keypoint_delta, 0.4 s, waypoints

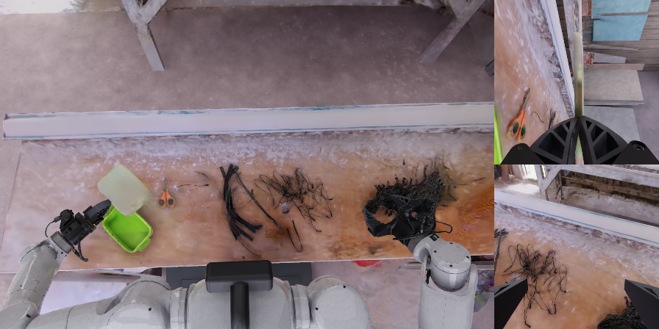R 395 990 226, -33 59 73, 91 -1 41, 89. L -441 1125 265, 66 13 74, 8 -99 10, 8. Camera 1271, 1 94 33, 100 -1 0

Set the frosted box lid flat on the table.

L462489615498550492494534488
